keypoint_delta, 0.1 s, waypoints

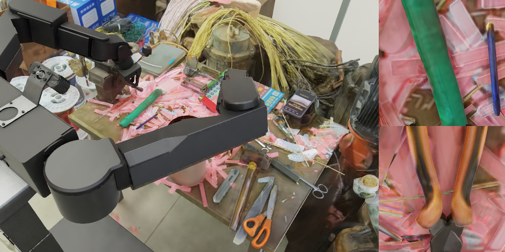R 144 833 821, 0 100 0, -98 0 22, 58. L -204 773 939, 16 98 13, 61 0 -79, 24. Camera 930, 0 73 68, 100 0 0

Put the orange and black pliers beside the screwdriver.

R498501502504501498495500500 L499500500502500497496500504
